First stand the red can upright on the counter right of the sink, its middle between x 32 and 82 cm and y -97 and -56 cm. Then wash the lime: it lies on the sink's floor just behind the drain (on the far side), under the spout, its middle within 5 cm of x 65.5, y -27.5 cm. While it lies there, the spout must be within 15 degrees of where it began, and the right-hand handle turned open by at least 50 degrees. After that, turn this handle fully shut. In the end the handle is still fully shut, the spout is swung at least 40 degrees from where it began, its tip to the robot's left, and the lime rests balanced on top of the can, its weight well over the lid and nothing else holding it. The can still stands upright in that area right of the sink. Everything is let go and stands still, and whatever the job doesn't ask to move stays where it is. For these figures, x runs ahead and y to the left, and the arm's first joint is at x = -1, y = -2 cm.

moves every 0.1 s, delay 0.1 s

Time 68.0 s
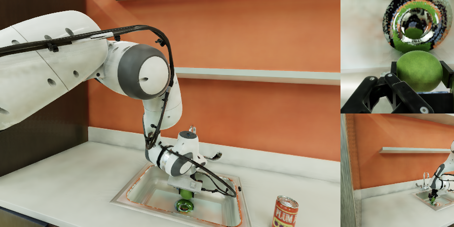C509 R528630433508595530404499529058e476492345

R504501507
R503500507
R503500506
R503500506
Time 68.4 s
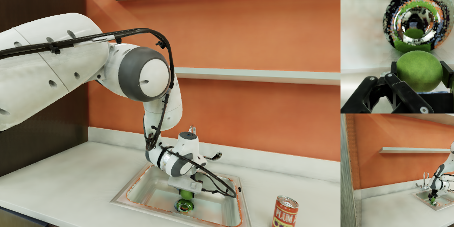C509 R529630433509595530404499529058e476493345

R502501505
R502501503
hold
hold
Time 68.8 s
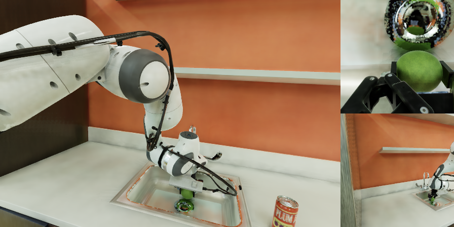C509 R529630435508595530404500527058e476493345

hold
hold
hold
R499500499500501500525
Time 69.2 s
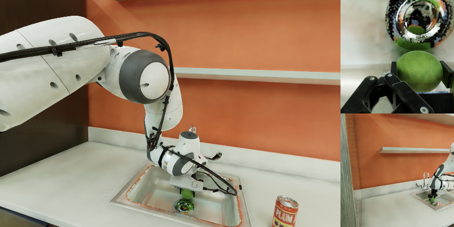C509 R529630435508595530404500527058e477494346

R499500499500501500525
R499500499500501500525
R499500500500501500519
R499499500500501500510
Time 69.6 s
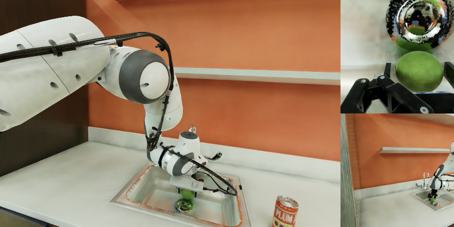C509 R530630435509595529404500527077e476494346

hold
hold
hold
hold
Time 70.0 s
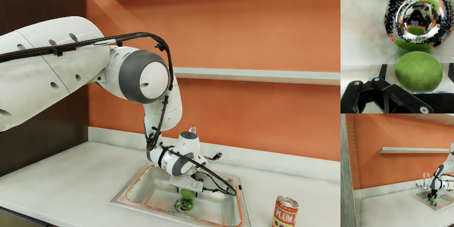C509 R529631435509595529404500527083e476493346

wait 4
R498483495
R496467490
R494445482
R490429474
R491419468499498500500
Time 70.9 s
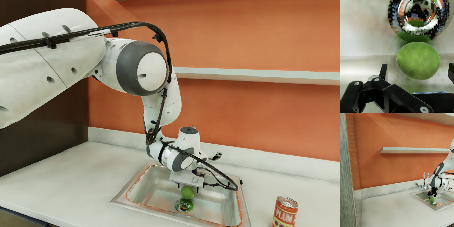C509 R530623435510595530404502528083e474488344

R490416466498494500500
R498423471497487497460
R505431476497480494460
R513446484497476491460
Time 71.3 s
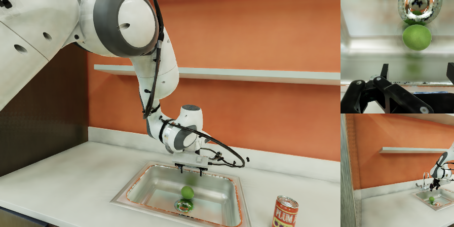C509 R532599430512594531403505524075e469472335

R519458491496473490470
R522468496496472489479
R526472501496471488489
R530473505497471488500
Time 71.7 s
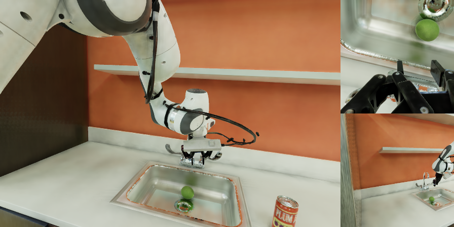C509 R538585428515594532401515501040e467466329

R532473507497471488500
R534473508497471488500
R535473510497471488500
R535477512497472488500
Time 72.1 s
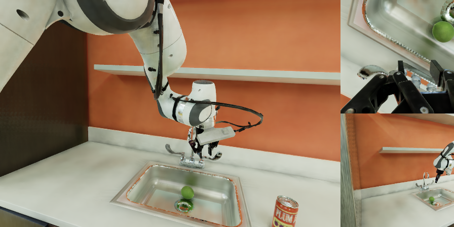C509 R545577429518592534406526479039e469465327

R535481515498472488500
R535487519498472488500
R534492522498472488500
R532499524498473488500
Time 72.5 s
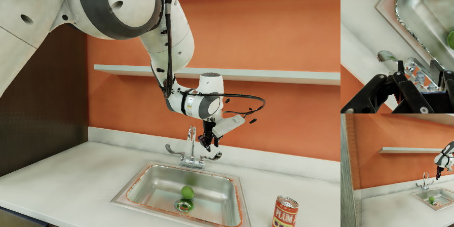C509 R554569433520591536418536456039e471467325

R529503524498476489500
R525506522498480491500
R520506517499485494500
R518506514499488495500
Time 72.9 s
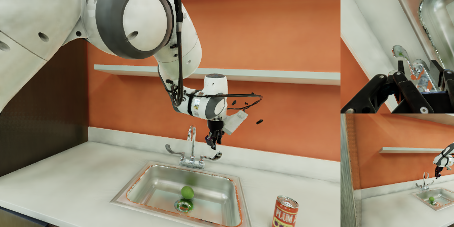C509 R560568439522589540436544437039e476474327

R515505512499489496500
R514505511499490496500
R513505511499491496500
R512505511499492496500
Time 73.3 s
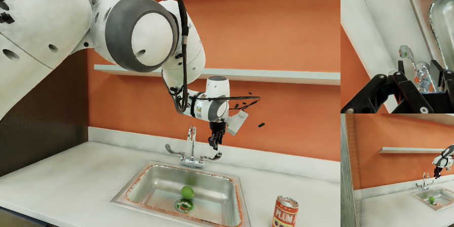C509 R563569442522589541443546432039e479478329

R512505511499492496500
R511505510499492497500
R510504507499494498500
R509503505499495498500
